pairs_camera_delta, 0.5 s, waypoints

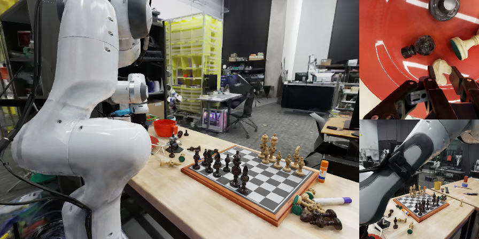R -199 121 995, 0 97 22, 39 -21 90, 28. Camera 398, 0 -97 -25

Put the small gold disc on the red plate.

position x=+0 y=+11 z=+8 rotation rx=+1.1 ry=+0.3 rz=+0.1 grip=-27
